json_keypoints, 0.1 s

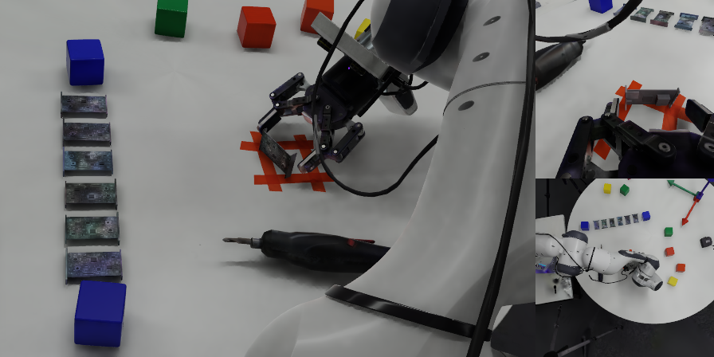R 564 -85 19, -41 73 -55, 88 47 -4, 84. Camera -121 205 701, 65 -27 -71, -19 -96 20
{"arm": {"points": [612.7, -171.8, 84.9, 517.4, -108.8, 21.0, 609.6, -60.3, 16.5]}}

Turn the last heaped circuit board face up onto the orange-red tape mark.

{"arm": {"points": [610.0, -171.2, 116.8, 514.6, -108.6, 52.7, 606.8, -59.9, 48.0]}}
